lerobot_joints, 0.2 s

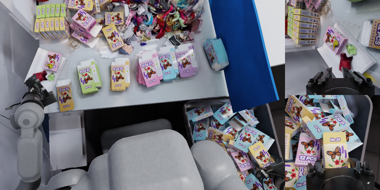R joints -16 -78 -93 126 36 10 -21, -86 -523 51, 28 -17 -94, 23 -94 24, 68. L joints 67 -47 -41 -127 52 26 74, 476 379 74, 70 12 -71, -70 -12 -71, 25. Camera 109 -29 1145, 17 -4 -98, -21 -98 0
{"right_j1.pos": -16.3, "right_j2.pos": -78.4, "right_j3.pos": -93.2, "right_j4.pos": 126.3, "right_j5.pos": 36.1, "right_j6.pos": 9.6, "right_j7.pos": -21.2, "right_grip.pos": 77, "left_j1.pos": 67.3, "left_j2.pos": -46.8, "left_j3.pos": -41.5, "left_j4.pos": -126.9, "left_j5.pos": 52.4, "left_j6.pos": 25.9, "left_j7.pos": 74.1, "left_grip.pos": 28}

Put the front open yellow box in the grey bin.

{"right_j1.pos": -16.6, "right_j2.pos": -77.1, "right_j3.pos": -94.9, "right_j4.pos": 126.2, "right_j5.pos": 35.8, "right_j6.pos": 9.8, "right_j7.pos": -18.3, "right_grip.pos": 74, "left_j1.pos": 67.3, "left_j2.pos": -46.8, "left_j3.pos": -41.5, "left_j4.pos": -126.9, "left_j5.pos": 52.4, "left_j6.pos": 25.9, "left_j7.pos": 74.1, "left_grip.pos": 27}
